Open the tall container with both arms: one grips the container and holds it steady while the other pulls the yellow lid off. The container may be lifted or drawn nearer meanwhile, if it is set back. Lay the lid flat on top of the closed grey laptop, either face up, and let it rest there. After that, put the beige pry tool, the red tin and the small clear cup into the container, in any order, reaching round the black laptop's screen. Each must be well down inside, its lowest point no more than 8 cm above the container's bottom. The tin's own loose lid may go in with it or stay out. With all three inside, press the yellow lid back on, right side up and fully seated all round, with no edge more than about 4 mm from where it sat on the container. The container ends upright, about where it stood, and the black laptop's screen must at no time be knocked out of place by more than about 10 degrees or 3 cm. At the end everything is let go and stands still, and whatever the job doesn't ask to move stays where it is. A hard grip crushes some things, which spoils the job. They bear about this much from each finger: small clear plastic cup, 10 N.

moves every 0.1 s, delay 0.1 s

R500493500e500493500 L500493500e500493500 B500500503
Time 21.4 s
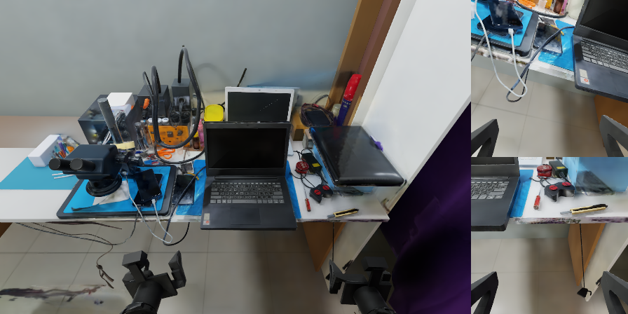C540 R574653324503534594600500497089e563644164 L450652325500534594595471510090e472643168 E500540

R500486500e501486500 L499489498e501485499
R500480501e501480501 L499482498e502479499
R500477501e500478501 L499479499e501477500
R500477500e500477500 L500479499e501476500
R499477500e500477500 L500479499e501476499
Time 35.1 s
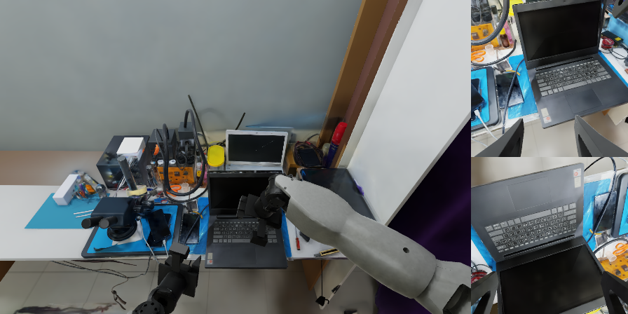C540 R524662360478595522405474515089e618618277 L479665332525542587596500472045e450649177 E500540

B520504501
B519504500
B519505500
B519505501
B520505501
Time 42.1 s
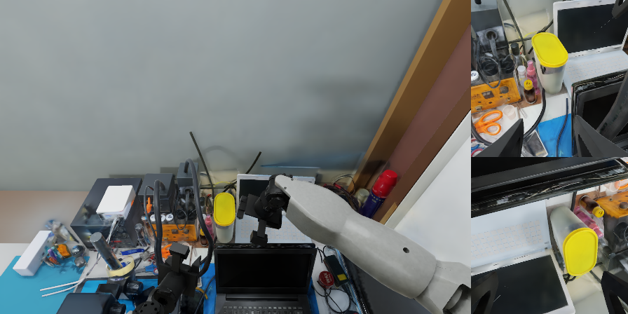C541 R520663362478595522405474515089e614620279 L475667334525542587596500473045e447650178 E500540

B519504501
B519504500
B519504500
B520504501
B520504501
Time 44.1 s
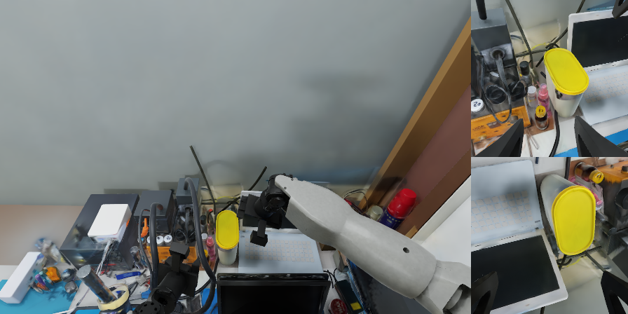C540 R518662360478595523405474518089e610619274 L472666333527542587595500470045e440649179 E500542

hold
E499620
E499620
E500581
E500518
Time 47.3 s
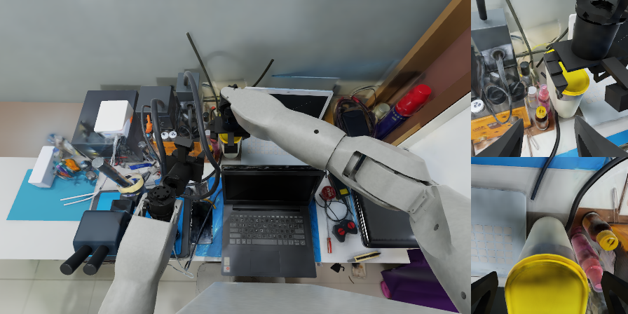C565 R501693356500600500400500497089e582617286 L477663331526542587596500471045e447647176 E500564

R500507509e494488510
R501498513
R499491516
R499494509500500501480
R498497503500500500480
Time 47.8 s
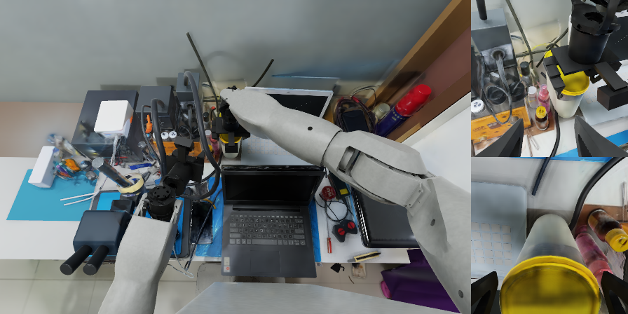C565 R502696359500600500400500497087e580615288 L477663331526542587596500471045e447647176 E500564

R500498501500500500487
R499497501500500500488
R500497501500500500488
R500498501500500500488
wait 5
R500490500
R500482500
R500468500
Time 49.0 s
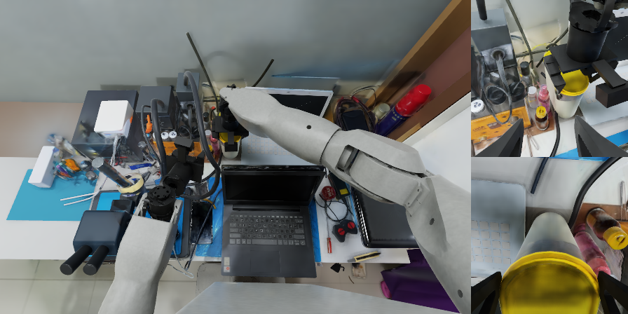C565 R501696359501600499400501496082e580614289 L477663331526542587596500471045e447647176 E500564

R500456504
R502443507e519476515
R502436507e520471518
R504432508501503502490
R505431509501506504490
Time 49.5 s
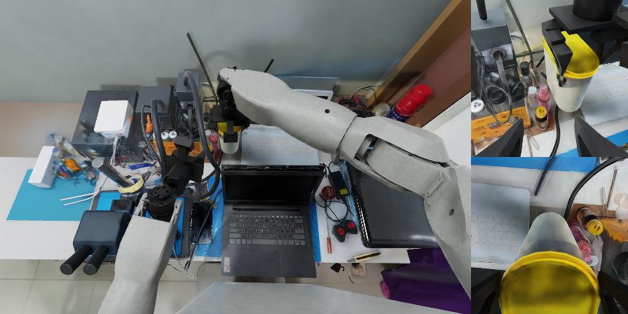C565 R501675358500600498400500496082e587608293 L477663331526542587596500471045e447647176 E500564

R508444507500512507490
R511457506500516508490e528481505
R514470504499518508490e529484501 L509494508503506503512
R515476504499517508490 L519489516507511507512
R513475506499517509490 L523485524509514510520
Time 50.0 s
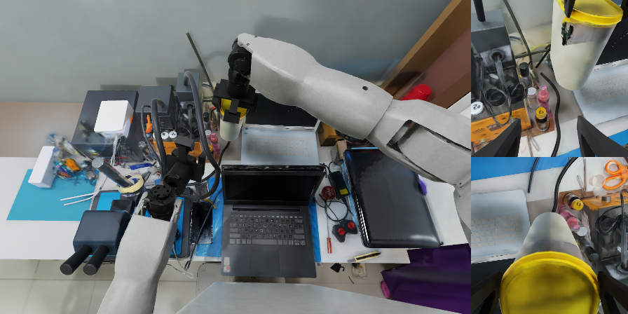C565 R504654359488599498402489518082e597600295 L479663332528541587595503468053e446647178 E500564

R511477504499518510490 L524483525510515510514
R511480502498518510490 L522482526510515510521
R511482500498517510490e524498491 L522483525509515510514
R512482501498517509490e523498491 L519485522508513508516
R513479503498517509490 L516487519507511507510
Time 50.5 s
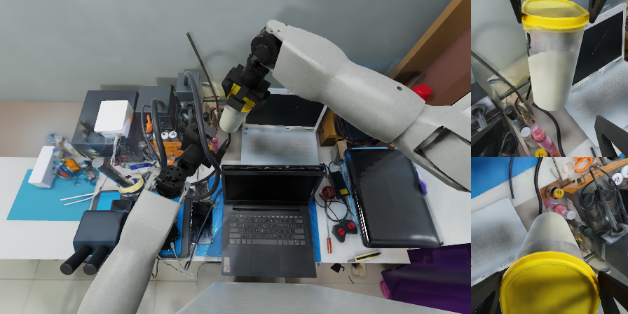C565 R508646361473596501414475544082e607601292 L491657342543534584583522449081e434648193 E500564

R508484504500511506490 L507492511504506504506
R504492501500504502490 L502496505501502502500
R501498499
R498496499
R498495500
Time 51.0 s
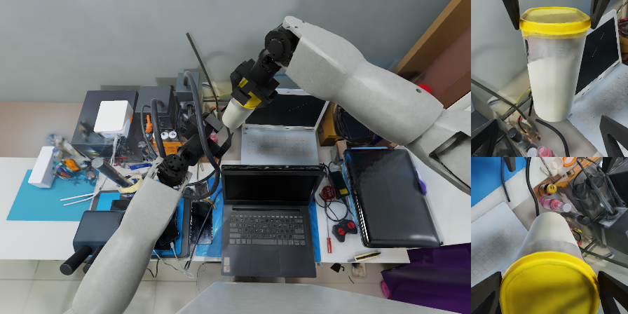C565 R512642362467594504423470557082e612601289 L495653347549530582577530443090e430647201 E500564

R499494501
R499494501
R499495501
R500497500
R500497500
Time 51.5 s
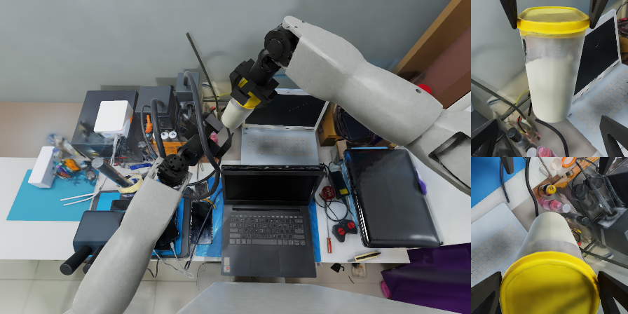C565 R512642362466594504424470557082e612601289 L495653347549530582576530443090e431648202 E500564

R500497500
R500498501
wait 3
L508504512
L515509524
L523512537501500501500
L526507545
L524504540
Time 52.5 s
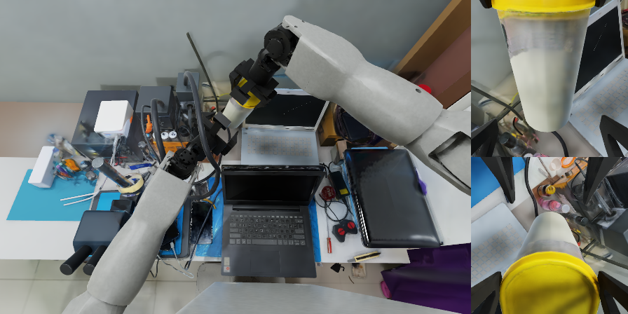C565 R512641362466594504424470557082e612601289 L500660355549533581575531442090e434649209 E500564

L519503533
L513500524
L511500518
L507499510501500500466
L504497504501500500466
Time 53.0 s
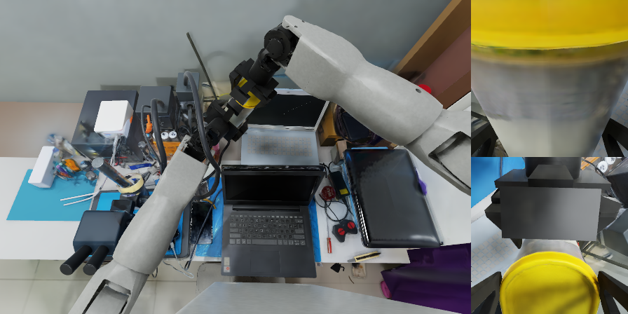C565 R512641362466594504424470557082e612601289 L507663368548532581575532443084e442650221 E500564

L502496501501500500478
L502496501500500500480
L501496501500500499480
L501497500500500499480
L501497500
L501497500
R501495499 L501497500
R503492499 L501498500
R504489500
R504485499
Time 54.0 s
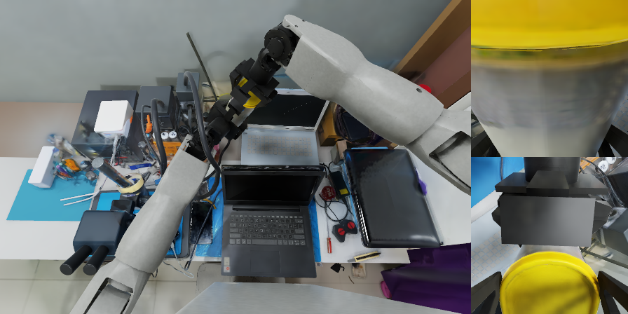C565 R512641362467594504424470557082e612601289 L508663368549531582575532443077e443650222 E500564

R504482499
R506480499
R506477499 L498502500
R507476498 L497505499
R504482499 L497505499
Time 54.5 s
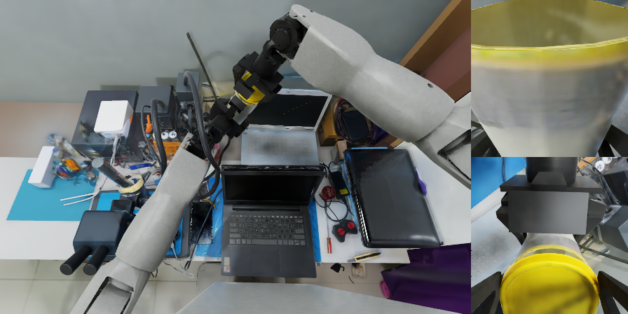C565 R514634362466594505424470557081e614599289 L509661369549530581575532442077e443650222 E500564

R501492499 L500498500
R502502498 L503489501503501500490
R502505496 L502488502
R502504497 L501490502
R501502498 L500495502
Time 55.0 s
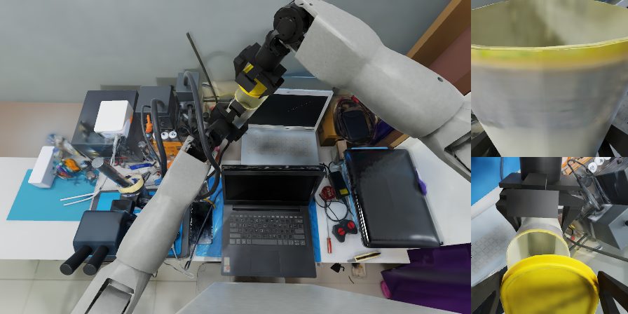C565 R514630362465594506424468556081e615597290 L509664367549533581575531442077e443650222 E500564

hold
hold
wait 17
R503485500502501500490
R505471500504503499490
R510469501508506497490
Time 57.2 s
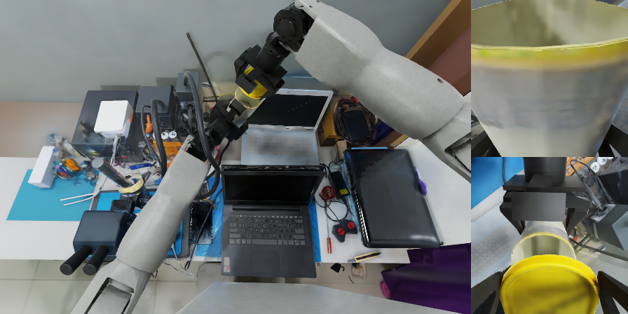C565 R515629361466594506424469558081e616597290 L509664368549532581575532442077e443650222 E500564

R513472504512509497490
R519481502515511496490
R523487500516513496490e527488490
R529491500518515495490e529490486
R533492501519517495490
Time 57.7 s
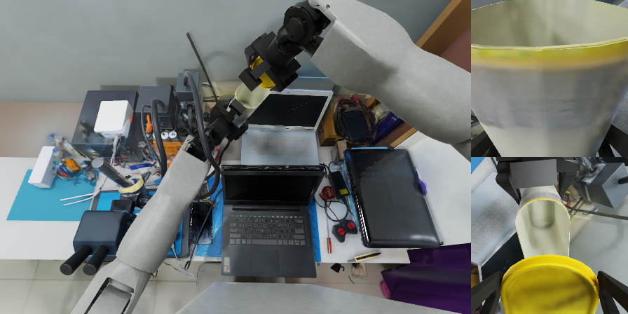C565 R522619362474592529433461563081e624593288 L509664368549532581575532442077e443650222 E500564

R535493504520519498490
R536500503519519499490
R540517502516520499490
R543527503513520500490
R543539505507519501490
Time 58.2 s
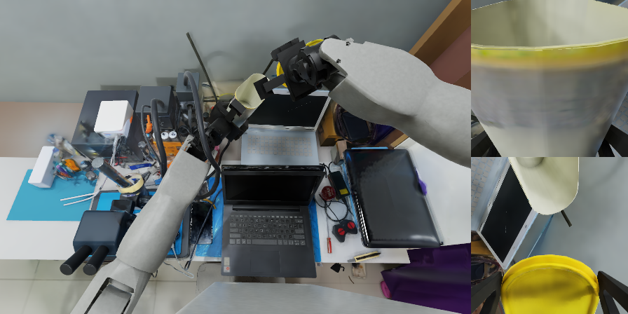C565 R539619364494578563453443567081e636593278 L509664368549532581575532442077e443650222 E500564

R542548506501518501490e503529473
R539554506495517501490e495533476
R537559505492517502490e491534478
R535566501488516502490
R533566497486515502490
